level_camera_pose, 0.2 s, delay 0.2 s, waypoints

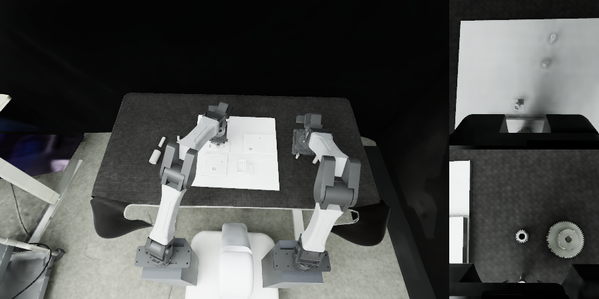R 323 929 544, 5 89 45, 99 0 -12, 38. L -35 941 602, -1 91 41, 100 4 -5, 10. Camera 969, 0 85 52, 100 1 0
R581732386505589545599500488038 L491735401499591541600504495010

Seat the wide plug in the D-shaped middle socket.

R580735386505590544599500488038 L491736400499591540600504495000
